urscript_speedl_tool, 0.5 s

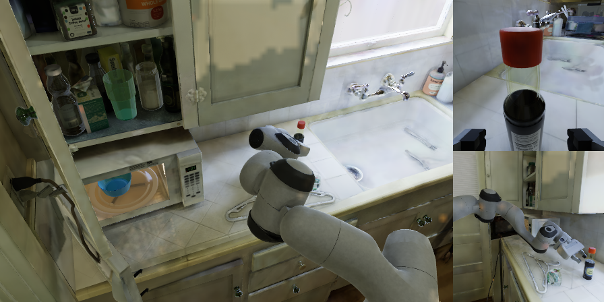R 275 930 1094, 61 53 58, 69 0 -72, 65. Camera 1033, 0 67 74, 100 0 0

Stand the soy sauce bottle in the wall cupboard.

speedl(in_tool([-0.002, 0.001, 0.079, 0.00, 0.01, 0.00]), a=5)
rq_move(40)
